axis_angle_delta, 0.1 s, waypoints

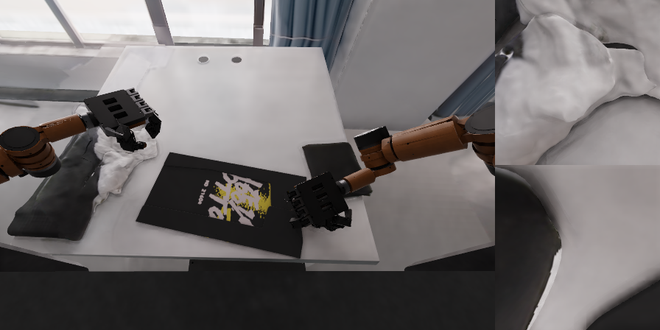R 332 -184 7, 7 7 -100, -20 -98 -8, 0, tips -96 -85 137, -86 -90 118, -42 -79 110, -38 -90 41, -18 -109 35. L 584 357 146, -8 7 -99, 98 -18 -9, 46, tips -95 75 148, -99 121 153, -77 139 149, -37 91 42, -18 109 36. Base. Head 0 58. Camera 100 -1 744, 53 0 -85, 0 -100 0

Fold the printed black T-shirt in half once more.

right position: 0.0 0.0 0.1; rotation: 0.60 -0.13 -0.79 0.6; middle: -0.1 0.2 -0.8; ring: 0.0 0.0 0.1; little: -0.1 0.0 -0.1
left position: 0.0 0.0 0.1; rotation: 0.70 -0.59 -0.40 0.2; gripper: 4.5; thumb: 0.0 0.0 0.0; index: 0.0 -0.1 -0.1; middle: 0.0 -0.1 0.0; ring: 0.0 0.0 0.0; little: -0.1 0.0 -0.1
base: 0.0 0.0 0.0
head: 0.0 -0.2
